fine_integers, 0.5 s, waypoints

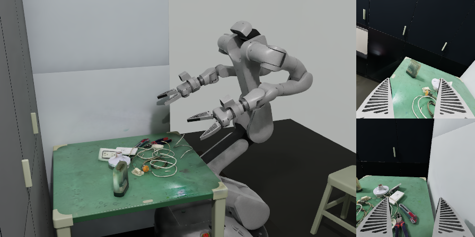R 358 -256 246, 93 1 -37, 2 -100 1, 119. L 359 254 260, 94 -1 -34, 11 -94 33, 119. Camera 955 1693 877, -32 -88 -34, -94 34 0
35766,-25611,24628,-25994,-320,-17617,11900,35930,25425,25985,23716,4264,16648,11884

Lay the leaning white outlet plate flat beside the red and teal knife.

39798,-23601,25722,-24248,1652,-18491,11900,35930,25425,25985,23716,4264,16648,11884
